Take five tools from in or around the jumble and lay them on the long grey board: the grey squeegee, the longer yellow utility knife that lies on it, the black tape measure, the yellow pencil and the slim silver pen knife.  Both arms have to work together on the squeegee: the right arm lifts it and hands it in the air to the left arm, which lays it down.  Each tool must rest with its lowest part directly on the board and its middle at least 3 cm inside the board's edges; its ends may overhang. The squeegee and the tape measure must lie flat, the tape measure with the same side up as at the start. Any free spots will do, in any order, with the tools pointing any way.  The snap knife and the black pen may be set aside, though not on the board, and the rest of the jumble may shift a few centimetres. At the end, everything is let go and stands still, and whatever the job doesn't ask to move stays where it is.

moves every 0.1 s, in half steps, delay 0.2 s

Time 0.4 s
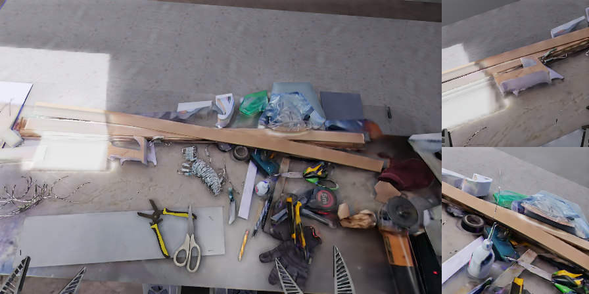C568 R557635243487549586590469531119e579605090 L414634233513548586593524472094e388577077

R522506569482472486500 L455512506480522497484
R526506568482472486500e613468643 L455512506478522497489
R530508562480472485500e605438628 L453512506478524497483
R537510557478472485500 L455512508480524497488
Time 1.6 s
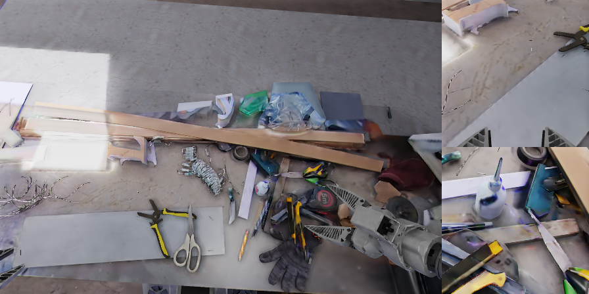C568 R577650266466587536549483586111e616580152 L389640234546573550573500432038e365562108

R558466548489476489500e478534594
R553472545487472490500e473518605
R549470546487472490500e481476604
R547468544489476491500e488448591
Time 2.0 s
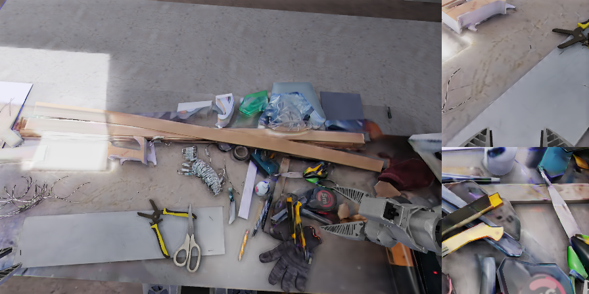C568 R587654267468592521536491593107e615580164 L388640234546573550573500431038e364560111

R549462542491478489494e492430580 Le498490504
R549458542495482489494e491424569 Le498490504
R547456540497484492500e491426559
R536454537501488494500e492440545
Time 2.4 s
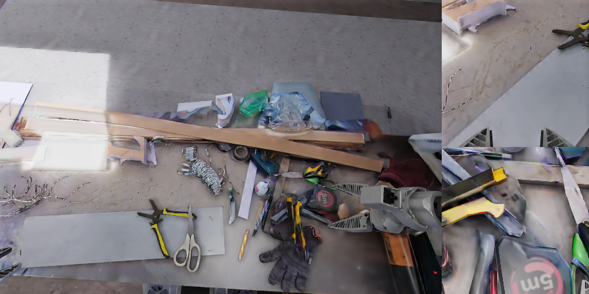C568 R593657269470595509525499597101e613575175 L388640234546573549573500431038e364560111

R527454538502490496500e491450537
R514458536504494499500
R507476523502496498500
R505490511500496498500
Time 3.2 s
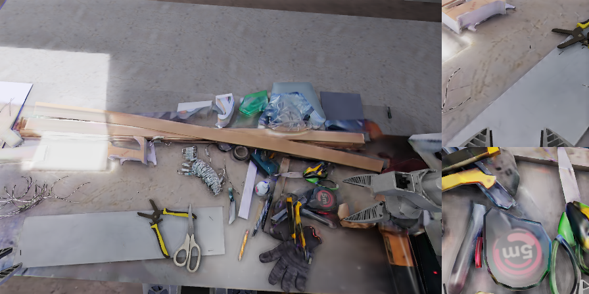C568 R600653272473596503517501598101e610566185 L389640234546573549573500431038e364559111

hold
hold
hold
R482520500500496500500
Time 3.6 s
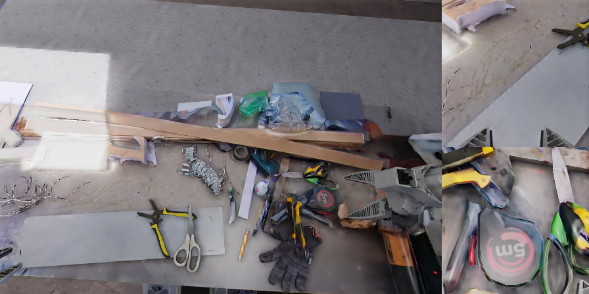C568 R600652274473596504517501599101e609565186 L389640234546573550573500431038e364559111

R467540504
R459556503500494500500
R460562501498494500500
R466556500
R476546499498496500500
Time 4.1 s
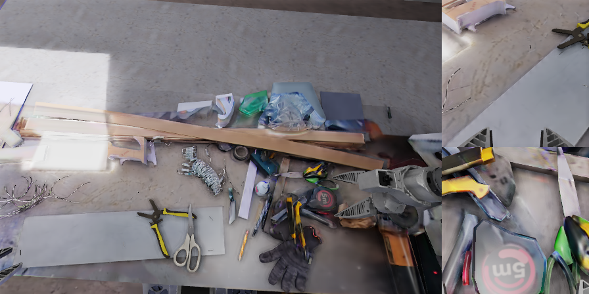C568 R592661275473596503513500599101e608567188 L389640234546573550573500431038e364559111

R490536499e495498509
R494530497e497496506
R497508512
R497508508
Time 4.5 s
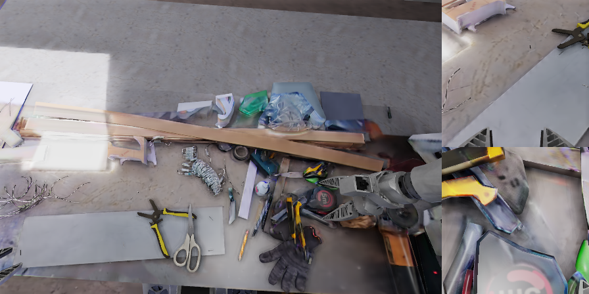C568 R590668275473596502511501599101e607568189 L389640234546573550573500431038e364559111

R500512502
R500510500
R500506500
R498504500
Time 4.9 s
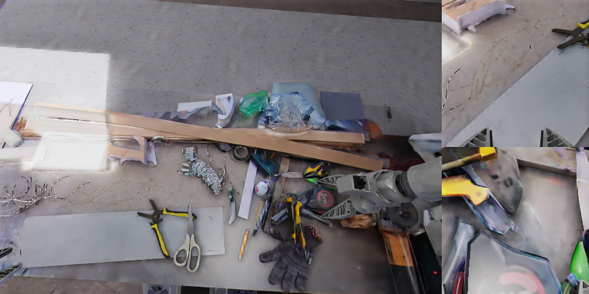C568 R590670275473596502511501599101e606568190 L389640234546573550573500431038e364559111

R498504502
hold
hold
hold
hold
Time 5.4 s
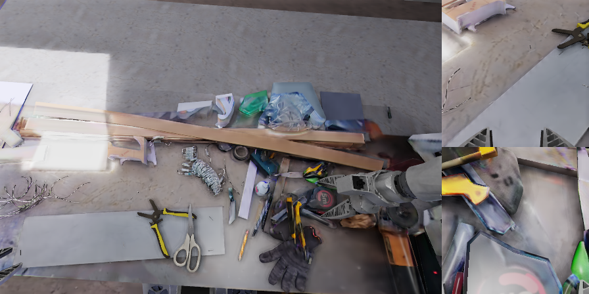C568 R590670275473596502511501599101e606569190 L389640234546573550573500431038e364559111

hold
hold
hold
hold
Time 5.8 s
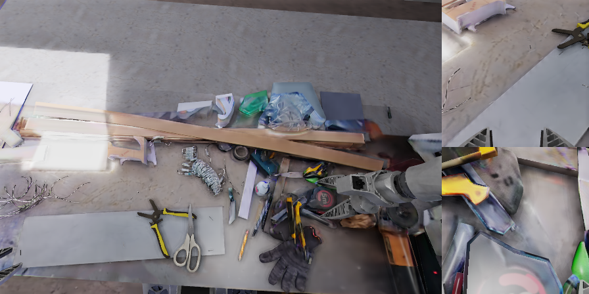C568 R590670275473596502511501599101e606569190 L389640234546573550573500431038e364559111

R500498500500500500460
R500498500500500500460
R500500500500500500460
R500500500500500500460
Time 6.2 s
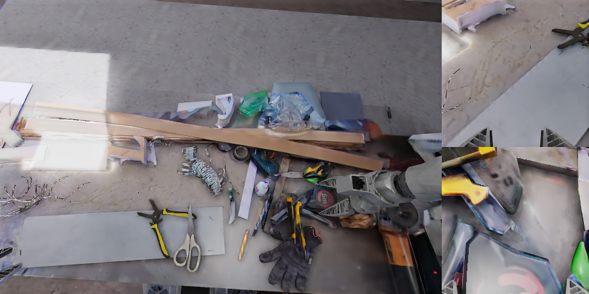C568 R590670275473596502511501599081e606569190 L389640234546573550573500431038e364559111

R500500500500500500460
R500474500
R500450500
R490418497
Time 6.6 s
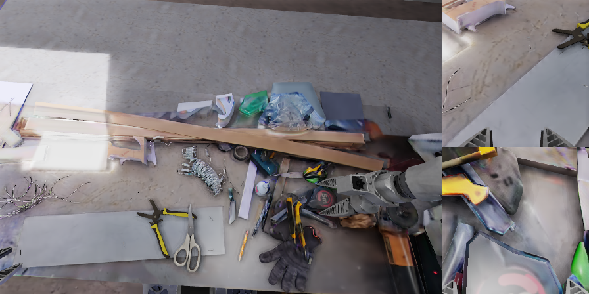C568 R589669275473596502511501599081e607567189 L389640234546573550573500431038e364559111

R477398493502498500490
R438424478502496500490
R408458466502494498490
R393484454502492498490
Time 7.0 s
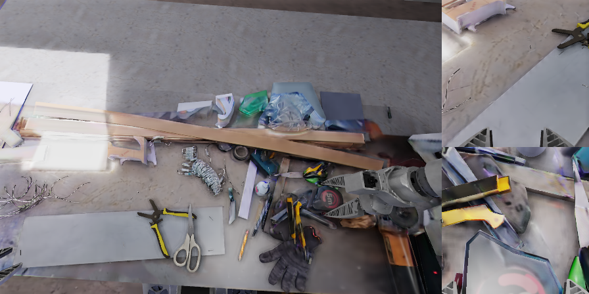C568 R582654272473596501509501600081e609563186 L389640234546573550573500431038e364559111

R395496451500494500490
R394502448500494500490
R392502448500492500490
R390504448500492498490
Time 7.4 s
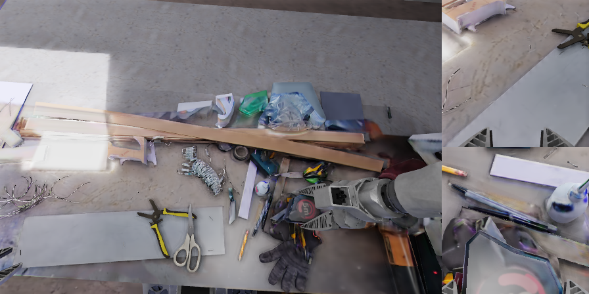C568 R557652261473596500503500600081e611560184 L389640234546573550573500431038e364559111

R389504452500492498490
R387500455500490500490
R386500461500490500490
R384504463500492498490
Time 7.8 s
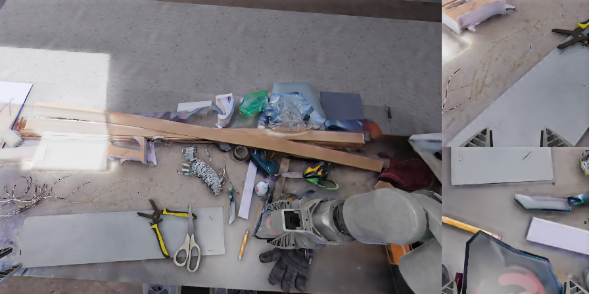C568 R537652253472596499498500600081e608559188 L389640234546573550573500431038e364559111

R383504465500490498490
R383506467498490498490
R380508473498490498490
R380508479500490498490
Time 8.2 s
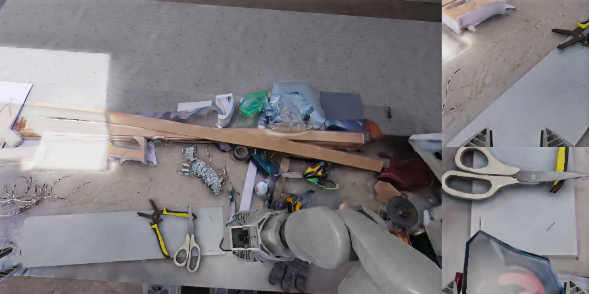C568 R509653246473596497492501600081e596559202 L389640234546573550573500431038e364559111

R379508481500490498490e407532565
R379508485500490498490e398534560
R379514485498490498490
R376508488498490500490
